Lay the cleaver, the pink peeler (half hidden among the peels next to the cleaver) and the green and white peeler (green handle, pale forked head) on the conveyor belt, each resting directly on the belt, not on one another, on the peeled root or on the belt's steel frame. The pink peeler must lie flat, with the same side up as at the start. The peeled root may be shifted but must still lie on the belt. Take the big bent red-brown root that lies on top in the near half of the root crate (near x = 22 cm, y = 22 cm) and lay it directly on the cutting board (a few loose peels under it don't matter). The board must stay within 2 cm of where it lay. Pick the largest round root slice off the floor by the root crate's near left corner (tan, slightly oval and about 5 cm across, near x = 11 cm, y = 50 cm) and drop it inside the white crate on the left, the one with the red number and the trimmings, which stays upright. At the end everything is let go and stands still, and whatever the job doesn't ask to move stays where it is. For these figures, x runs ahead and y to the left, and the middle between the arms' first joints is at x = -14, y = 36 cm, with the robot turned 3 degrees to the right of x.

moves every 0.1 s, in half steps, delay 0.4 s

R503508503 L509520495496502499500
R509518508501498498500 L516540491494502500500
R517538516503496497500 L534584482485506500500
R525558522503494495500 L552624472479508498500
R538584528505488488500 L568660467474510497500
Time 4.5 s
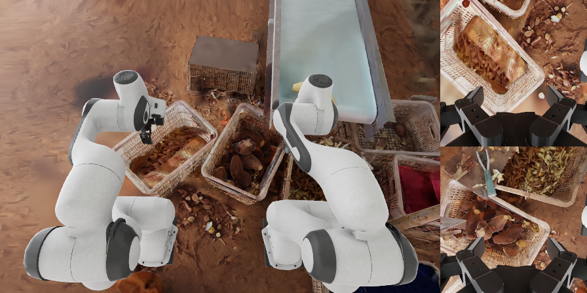C562 R580722381502600500498500400085e575638262 L436722384499600500499500400085e433638266

R548600536506482484500 L573676466470510496500
R551612539507480481470 L573682464470510496481
R552616541506478479470 L572682462470508496481
R552616541504482484471 L567682459472506496482
R549616540500486487485 L562682456474504497500
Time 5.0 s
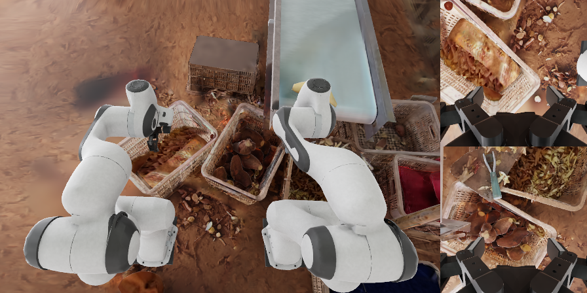C562 R584731386507600506502506400085e575636267 L444743378499599489492489401085e434635276

R550614542499488490500 L554682451479504498500
R549616544498490492500 L547682448483502499500
R546616543496492495500 L537682441490500501500
R544618543496494495500 L527684436494498502500
R542612542497496497500 L517682432501498504500
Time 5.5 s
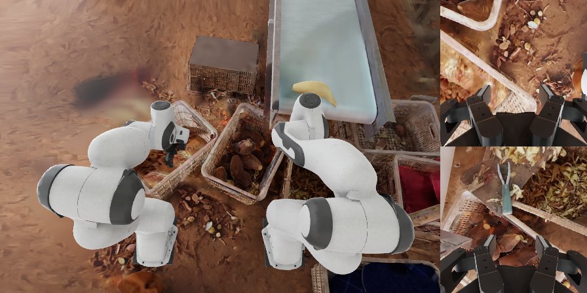C562 R592748392515598512511510401055e575632281 L454771372500597477487477404066e436631300

R538606543 L512682430506498505500
R532598543499500498500 L513680438511502507500
R528594540 L515680445513506509500
R523586535 L520678461516512512500
R522582531498500499500 L520678477519518515500
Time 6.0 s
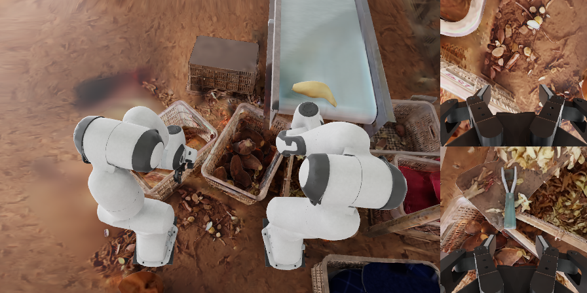C562 R601769399517598513516510402055e579631306 L458805362499598479485479403066e447641336

R521572527 L522674498522524518500
R518566524 L524670510525526522500
R515558521 L524658516525526522500
R511552517 L520644519525526522500
R506544515 L515622521520522519500
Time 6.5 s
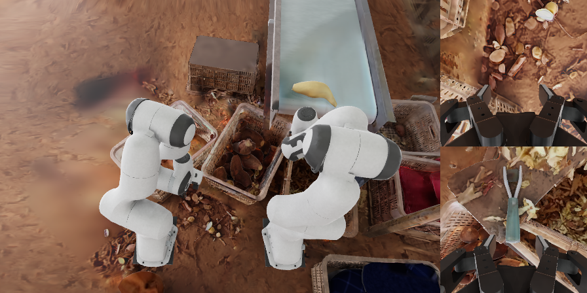C562 R605781403519597512517509402055e584634322 L462830356493599491476489403066e466664357

R502538514 L511604522520520517500
R499528511 L504580522517514514500
R497520509 L500562521514510511500
R496516507 L494540516511504507500
R498512507 L491526513507500504500
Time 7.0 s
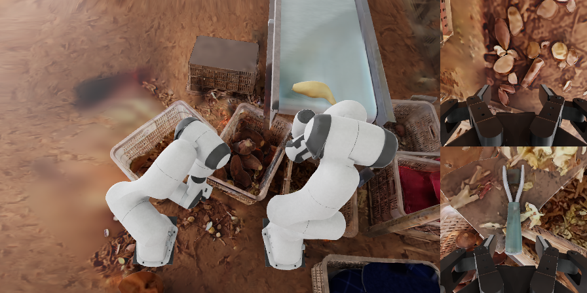C562 R607788405518598512517509402055e588638331 L468853357481598505461497408066e492692355

R497512505 L489516512505498503500
R497512505 L488510510
R497512505 L490510507
R499510504 L489510505
R499506502 L490510503
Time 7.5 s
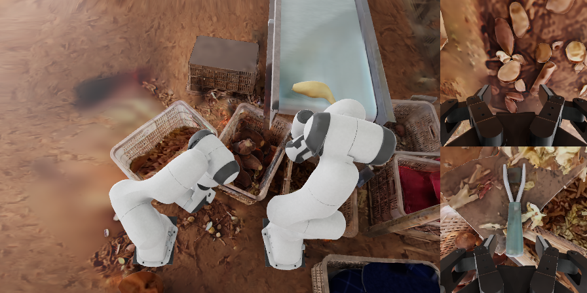C562 R607789406519598512517509402055e588639333 L469860359478597510456500410066e500701349

R501502502 L494510502
L496506501
hold
hold
hold
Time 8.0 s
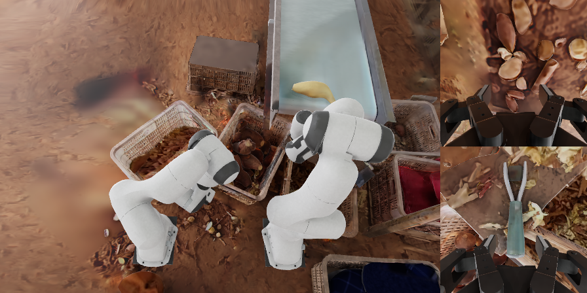C562 R607791406518598512516509402055e588640335 L468860360477597511457500410066e500702349

L502496499
hold
hold
hold
hold
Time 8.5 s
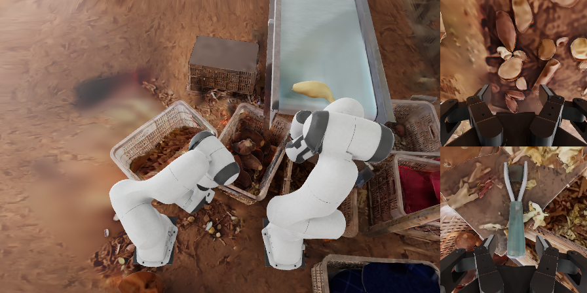C562 R607791406518598512516509402055e588640335 L468861360477597512457501410066e500704349

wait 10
R499500496
R499502496
R506516498 L502514499
R511530501 L505530503
R514546504500500500500 L506550505
R514562511 L506568507
R511570516 L504580505
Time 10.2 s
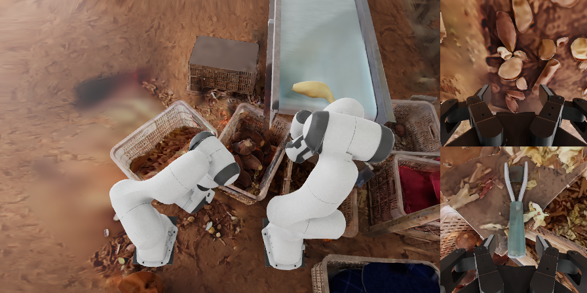C562 R607791406519597512517509402055e588640335 L468861360477597512457501410066e500704348

R511572522 L500584506
R510568526 L495580506
R510562526 L495574506
R510554526 L495564506
R509546524 L496556507
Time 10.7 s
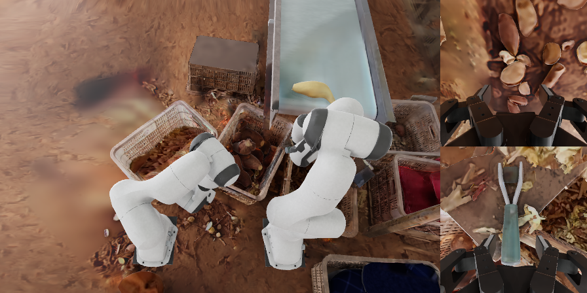C562 R609796404519597512517509402055e589643339 L469866361477597512457501410066e501708348

R507536523 L498546507
R506528519 L497536505e502534493
R503522518 L497530503
R503520518 L499526502
R503520516 L498526501
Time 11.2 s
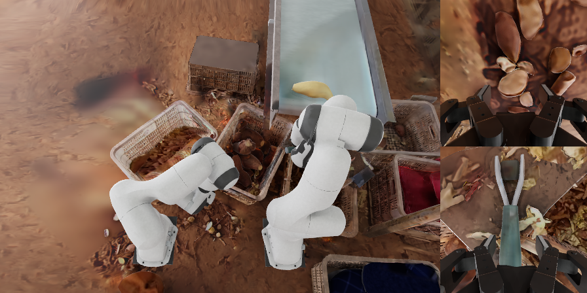C562 R610803406518598512517509402055e589647346 L469874361477597512457501410066e501715348

R505520515 L499526498
R504518513 L499524498
R503516510 L498518501
R502510506 L498512501
R501504502
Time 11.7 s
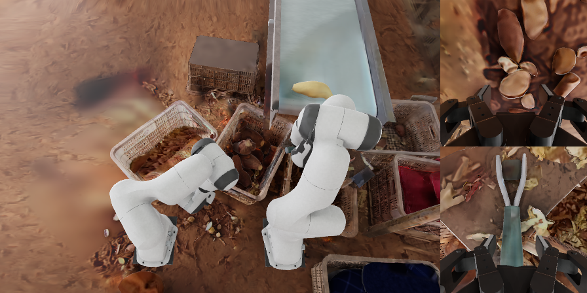C562 R611804407519597512517509402055e589649348 L469875362477597512458501409066e501717348

hold
R499494498 L502494501
R499492498 L502494501
R499492498 L502494499
R499492498 L502494499
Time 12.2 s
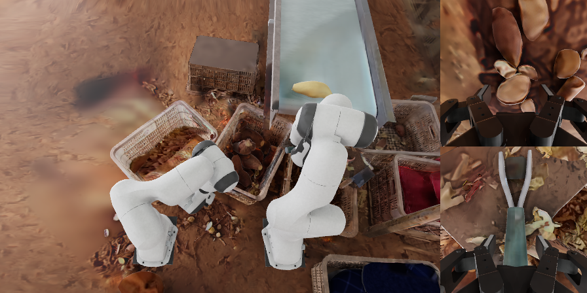C562 R611806408519598512517509402055e588651351 L468878362477597512457501410066e501720348

R499492498 L502494499
R499492498 L502494499
R499494498 L502494499
R499494498 L502494499
R499496496 L502494499
R498498494 L502494499
R498500494 L501494498
R498500492 L499494498
R498500494 L497496497
L496496495
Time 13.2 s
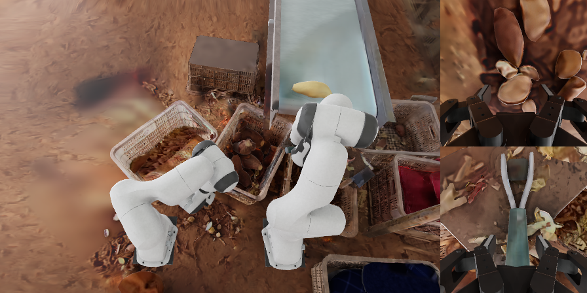C562 R611805409519597513517510402055e588651350 L469878362477597512457501410066e501720348

L496496495
L497498497
hold
hold
hold
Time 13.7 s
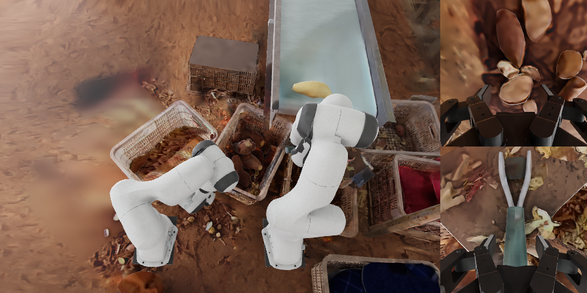C562 R611805408518598512517509402055e588650350 L468877362477597512457501410066e501719348

hold
R502500499500498500460 L502500499500500500460
R501500502500498500460 L500500500500500500460
R501500502500498500460 L500500500500500500460
R501500502500498500460 L499500498500500500460
R501500502500498500472 L499502498500500500460
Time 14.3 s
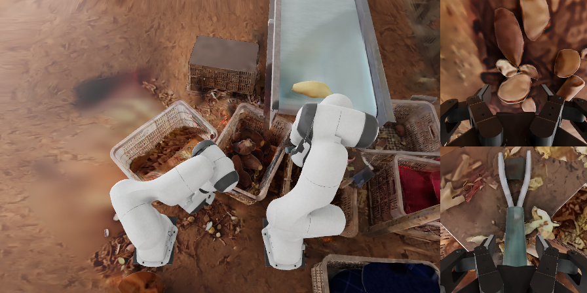C562 R611805408519598512517509402055e588650350 L468877362477597512457501410065e501719348

R501500502500498500472 L499502498500500500460
R501500502500498500472 L499502498500500500460
hold
hold
hold
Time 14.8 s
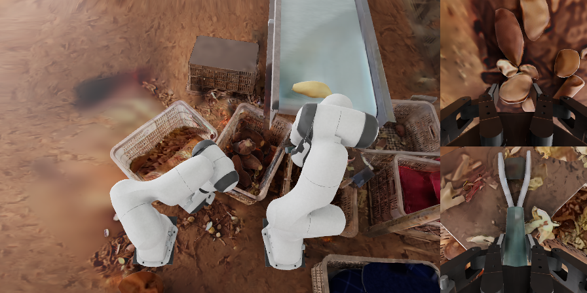C562 R611805408519598512517509402029e588650350 L468877362477597512457501410044e501719348

hold
R504482499 L499490498
R505462496 L499478496
R515424494 L498450494
R521390487 L500424492
R532354482 L500390492499500498490
R541332477 L497364488496498495490
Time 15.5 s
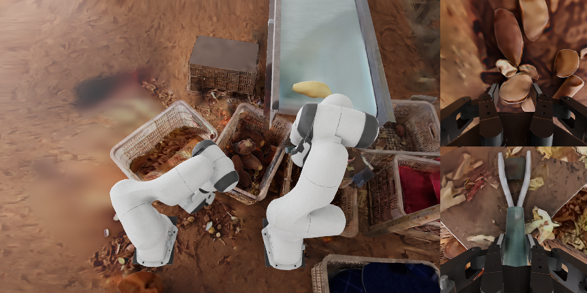C562 R611804408519597512519509402029e589648346 L468877361477597511457500410044e501717348

R548322479501500502490 L488344487491496490490
R551322483 L480334487484492488490
R551328495502498501490 L467330489478488482490
R552336507 L460330491473486479490
R554346528501498504490 L457332494468486478490
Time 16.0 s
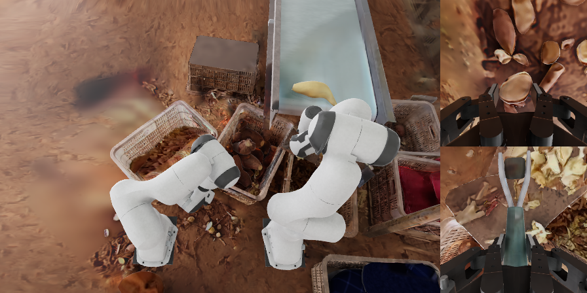C562 R619777409519597512519508402029e588637326 L467859359478597509458499409044e495700351

R558352547 L458332498471486479490
R561362574502498506490 L467332514477490480490
R563372594502498508490 L474334526484492482490
R558386616502496508490 L483340547495496483490
R554400634500496508490 L488346566504498486490
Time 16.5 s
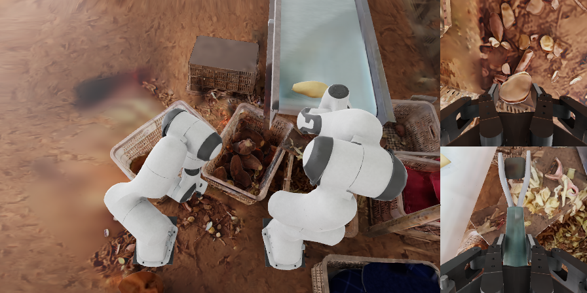C562 R630747411521597513522508403029e581631308 L460835356487599491467488406044e475671356

R549420659500496508490 L493362588514500490490
R544436675499494511490 L495376602521502494490
R536454692499494511490 L491398615524504495490
R531466702499492511490 L483416624522506496490
R525480710499492511490 L465450634516506497490
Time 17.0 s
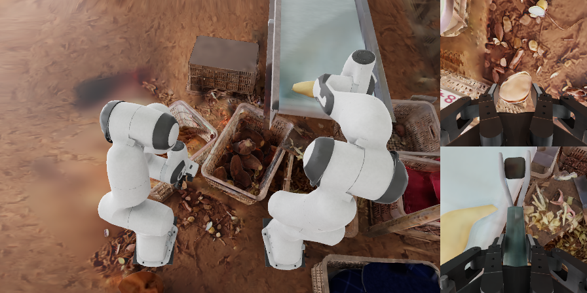C562 R641719426522596514525509404029e583632312 L457808365497599485472485405044e447644344

R519488711499492511490 L447476643512504498490
R513506707501492510490 L433510641506504500490
R507520700500492508490 L427538634
R495558681502490508490 L435570617
R487588667502488506490 L443592604
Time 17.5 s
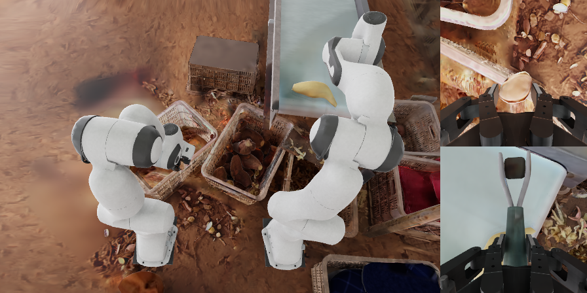C562 R647708456520597514529508405029e592642334 L454793385500600498471498404044e440636331

R479620627502488506490 L457608588e481586639
R475640593503490503490 L468612576e481590633
R477640557503492503490 L475608564
R479628533502494501490 L485602555
R482608518 L491590548
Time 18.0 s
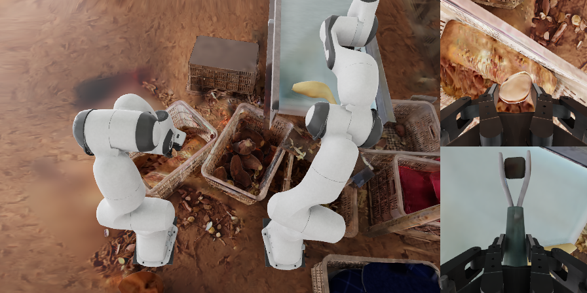C562 R647718484517598514535508406029e599663358 L442801403499600498470498404044e437643344

R484598509 L491580547
R486584508 L490568545
R490578507 L486558544
R492566507 L485548540
R494558508 L486540538506500498490
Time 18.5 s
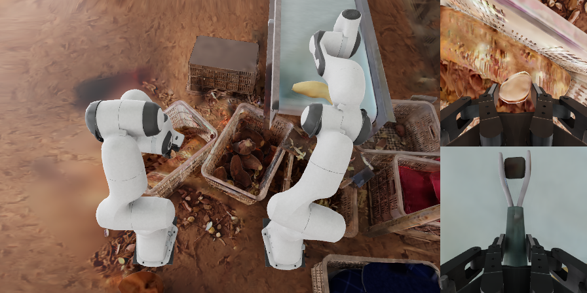C562 R645739489515598515538508408029e601672364 L440816407499600497470497405044e436654359

R497544509 L487530533506500498490
R499532511 L488522531506500498490
R499524511 L492518529
R500522513 L494514529
R499522511 L495514525
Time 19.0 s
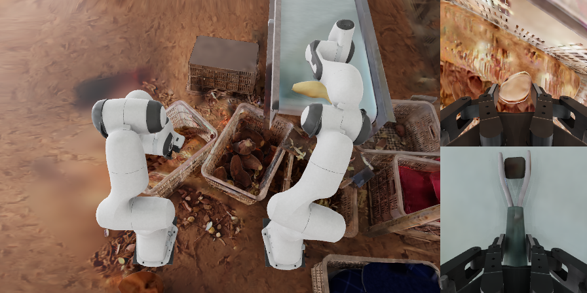C562 R643746488515598515539508408029e601672364 L439822409500600497470497405044e435660364

R499522511 L498512515
R498520509 L500508506
R498516507
R497508505
R497502503 L502494499
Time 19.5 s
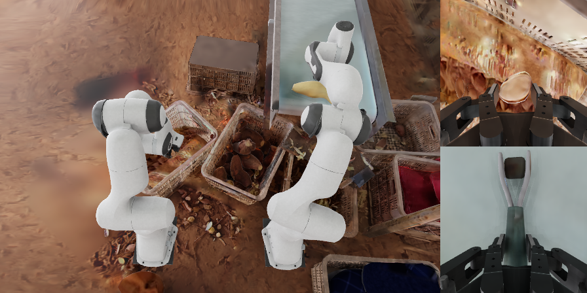C562 R644748489515598515539509408029e601672365 L438824412500600499471499404044e434662366

R499496502 L500494500
R499496502 L499494498
R499496502 L498494499
L499494498
L499494498
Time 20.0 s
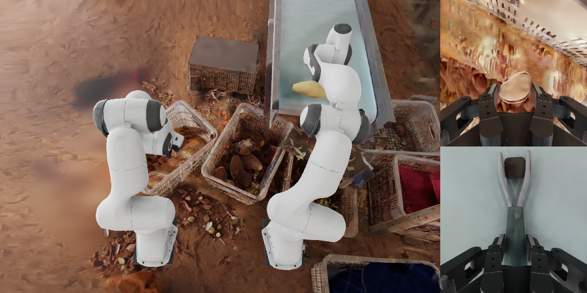C562 R644750489516598516538509408029e600673365 L438825413500600499470499405044e434663367

L499494498
L499494498
L499494498
L499494498
L499496498
L501496496
L500498494
L500498494
L500500494
L500500494
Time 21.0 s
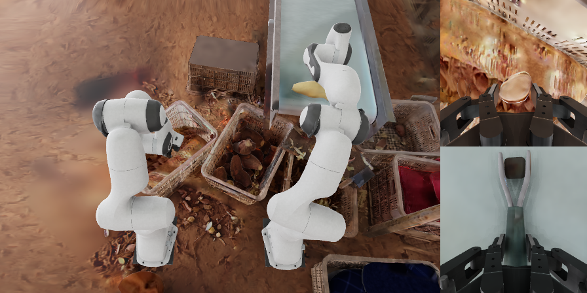C562 R643749490516597516537509408029e600673365 L438824413500600500470500405044e434662367

L501498496
hold
hold
hold
hold
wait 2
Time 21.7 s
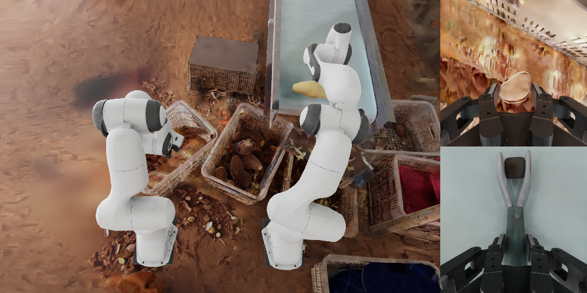C562 R643749490516598516537509408029e600673365 L438824413500600500470500405044e434662366

R500502500501498502521 L500502500500500500526
R500502500501498502521 L500502500500500500526
R500500500501498502521 L500502500500500500526
R498500501501498502515 L500502500500500500521
R496500501 L500502500500500500507
R496502501
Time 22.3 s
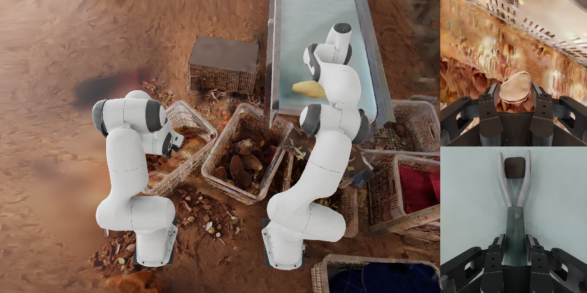C562 R644749490516598516537509408040e600673365 L438824412500600499470499405056e434662366

R496502501
R496502501
hold
hold
hold
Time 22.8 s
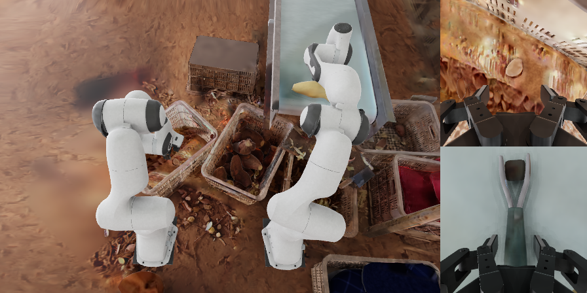C562 R644749490516598516537509408050e600673365 L438824412500600499470499405070e434662366

hold
R498478494 L499490498
R497458488 L499480498
R510428455 L501456496
R523402422 L500434494
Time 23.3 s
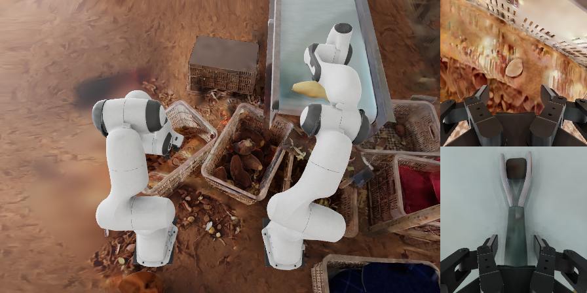C562 R644749490515598516538510408050e601672364 L438824412500600499470499405070e434661365

R548412379496498501500 L500406487
R566432343492496502500 L499386484
R574472321490496503500 L497378476
R576502315490496503500 L498378471
R568528315492494502500 L498388465
R559542318494494502500 L499400463
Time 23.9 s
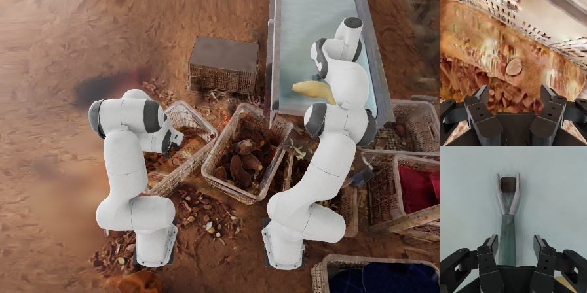C562 R651736481515597517539510409050e602664358 L439815412500600499469499405070e434655359

R541550317494494500500 L501414462
R526552315494494500500 L502424464
R507556312494494500493 L501434468
R492558311494494502493 L500440473
R479562310496494501493 L499448477
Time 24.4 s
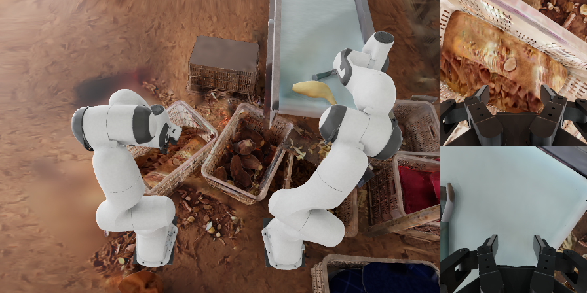C562 R669739452512599512543506410050e604650342 L439796408500600499469499405070e433642343

R471564310496496501500 L498454480
R466566310498496499500 L497464484
R465566312498496499500 L496470487
R466568314 L498480492
R466570316498498501500 L497486497
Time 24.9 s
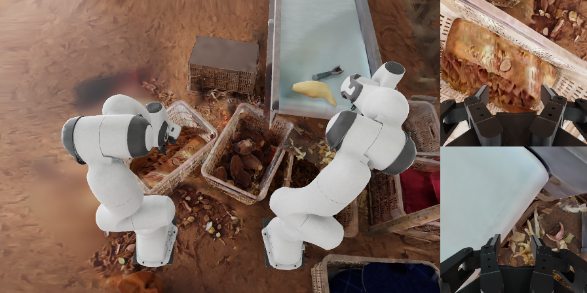C562 R672752421510599508547502412042e602641330 L440786403500600499469499405070e434636331

R467572320 L498490499
R467574326500498500500 L498492499
R468574343 L498492499
R469574355499498498500 L496492501
R470570379 L496492501
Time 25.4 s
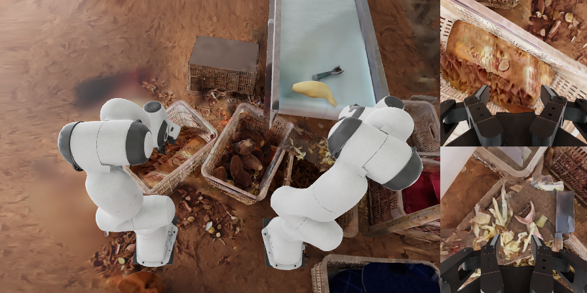C562 R671767390509599505549500413042e600637320 L440783401500600499469499405070e435634327

R474568399 L498494501
R480566425 L499496498
R483568444
R487562464
R489554476
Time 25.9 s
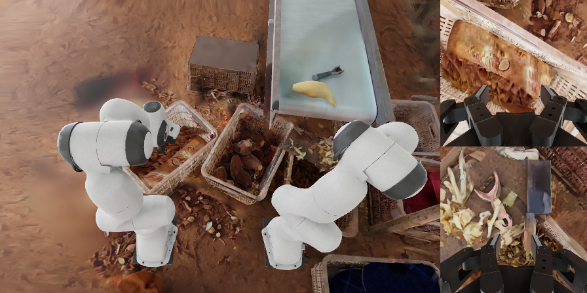C562 R668782364509600504551499414042e602637317 L440782402500600499470500405070e435634326

R490536486
R489520491
R490508495
R492502494
R492502494
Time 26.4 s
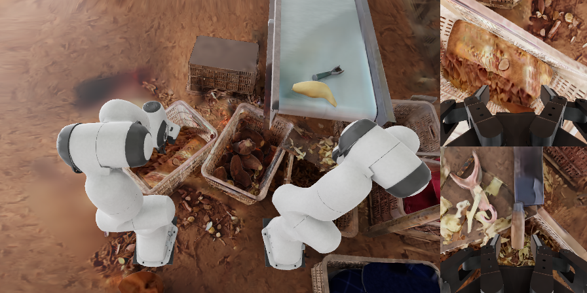C562 R668791359509600504550499414042e606639319 L440782401500600499470500405070e435633325

R492502494
R492502494
R489504493
R491502492
R493502496
R497500497
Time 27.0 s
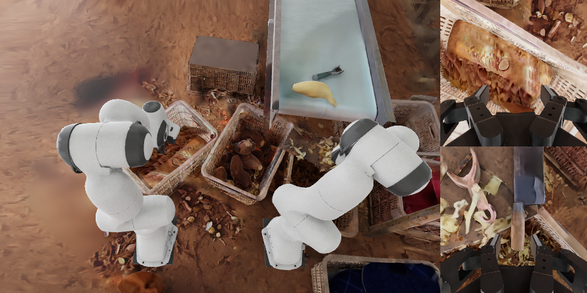C562 R668792359509599504550499414042e607639320 L440782401500600499470500405070e435633325

hold
hold
hold
hold
hold
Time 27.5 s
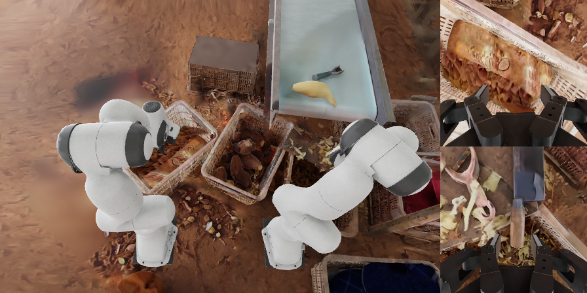C562 R667792358509599505550499414042e608640320 L440782401500600499470500405070e435633325

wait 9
R512504507
R524510510
R533524513
R538542514499502502500
R531560512
R522572510
R515574510
R513572509
R513564509
R512556507
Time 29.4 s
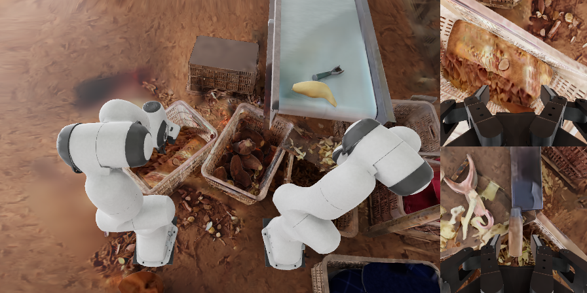C562 R671795359510599505550500413042e611642322 L440782401500600499470500405070e435633325

R512546507
R511540507
R510532505
R508526506
R507522504
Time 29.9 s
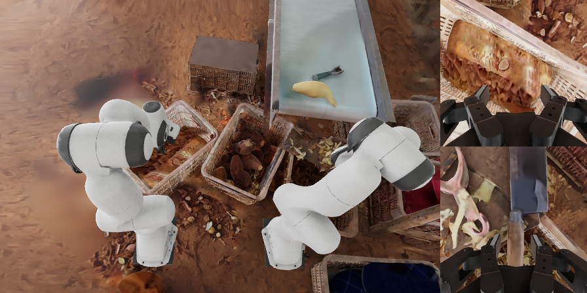C562 R672803360509600505550500413042e617647326 L440782401500600499470500405070e435633325

R507520504
R507520504
R506520505
R506520505
R505516503
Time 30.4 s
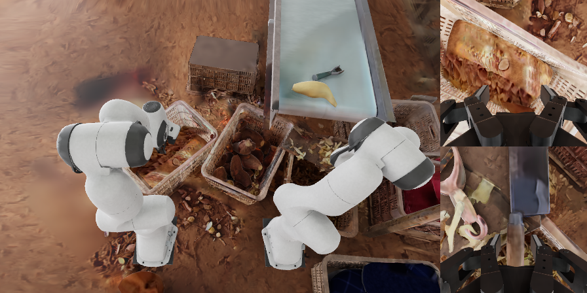C562 R672804360509600505550500413042e619649327 L440782401500600499470499405070e435633325

R502510501
hold
hold
R500494500
R499494498
R498494499
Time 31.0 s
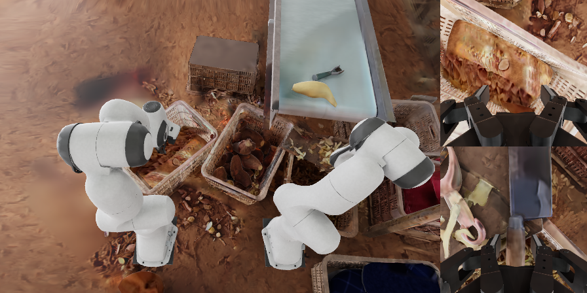C562 R673808361509600504550499413042e621651328 L440782401500600499470499405070e435633325

R498494499
R498494499
R498494499
R498494499
R498494499
R498494499
R498494499
R495496497
R495498497
R494500495
R495500497
hold
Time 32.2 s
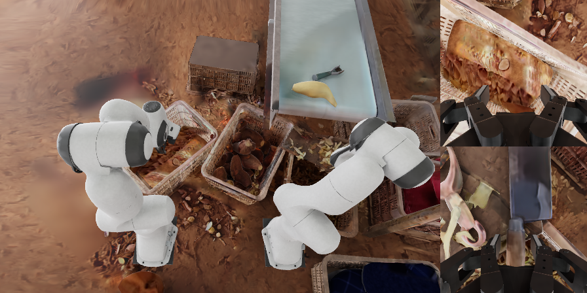C562 R674807361509599505550500413042e621651328 L440782401500600499470500405070e435633325

hold
hold
hold
R500500500500500500460
R500500500500500500460
